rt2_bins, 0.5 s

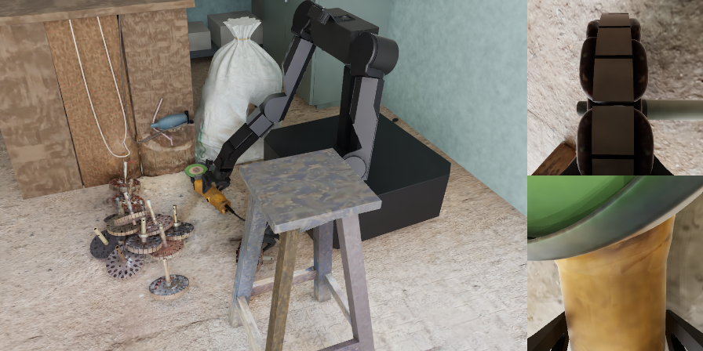R 557 -244 44, 38 -18 -91, -92 -19 -35, 66. L 550 238 94, 51 4 -86, -86 -6 -51, 29. Base. Camera 1047 1415 1298, -34 -75 -56, -91 41 0

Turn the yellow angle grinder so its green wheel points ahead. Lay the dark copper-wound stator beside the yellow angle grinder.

0 127 127 129 128 130 127 191 129 121 132 127 127 129 255 128 128 129
